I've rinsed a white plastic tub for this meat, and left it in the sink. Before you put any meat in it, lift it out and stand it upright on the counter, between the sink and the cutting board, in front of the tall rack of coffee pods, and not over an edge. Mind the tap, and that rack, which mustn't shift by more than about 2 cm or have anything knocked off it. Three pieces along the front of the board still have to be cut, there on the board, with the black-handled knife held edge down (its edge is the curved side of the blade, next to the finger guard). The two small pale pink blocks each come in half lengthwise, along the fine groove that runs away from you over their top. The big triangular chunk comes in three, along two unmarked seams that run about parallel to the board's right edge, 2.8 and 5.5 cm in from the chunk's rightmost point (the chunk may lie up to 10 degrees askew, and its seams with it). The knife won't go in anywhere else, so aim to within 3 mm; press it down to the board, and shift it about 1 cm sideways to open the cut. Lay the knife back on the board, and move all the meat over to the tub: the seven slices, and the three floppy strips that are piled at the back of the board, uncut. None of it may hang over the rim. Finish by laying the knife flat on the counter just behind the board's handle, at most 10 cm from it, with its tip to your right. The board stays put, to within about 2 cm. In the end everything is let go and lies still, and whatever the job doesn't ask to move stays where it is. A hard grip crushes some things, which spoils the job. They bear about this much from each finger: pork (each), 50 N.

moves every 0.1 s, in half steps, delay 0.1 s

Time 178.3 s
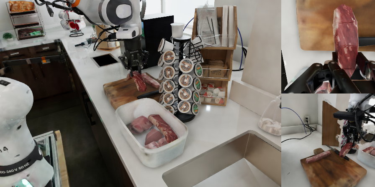C530 R487588444500600497590501544039e409474367

R493486420508494499490
R493486418508494499490
R493486416508492501490
R495486406508492501490
R494486422508494501490
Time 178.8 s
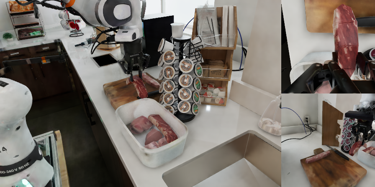C530 R488587429500600497590501544039e407472355

R493486420508494499490
R493484416506494499490
R493486408506494499490
R492486422506494501490
R491486418506494501490
